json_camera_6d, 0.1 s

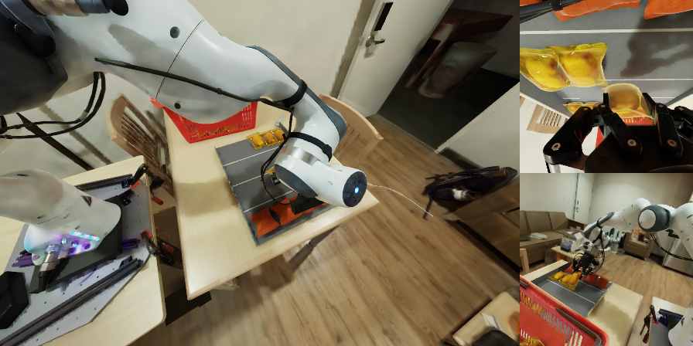R 84 -2 618, -27 -10 96, -92 32 -23, 52. Camera 575, -1 -61 -80
{"arm": {"position": [0.084, -0.002, 0.618], "rotation": [0.286, 0.942, 0.176, -0.919, 0.322, -0.230], "gripper": 0.052}}

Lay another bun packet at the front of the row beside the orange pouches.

{"arm": {"position": [0.083, 0.008, 0.623], "rotation": [0.274, 0.943, 0.188, -0.918, 0.315, -0.240], "gripper": 0.062}}
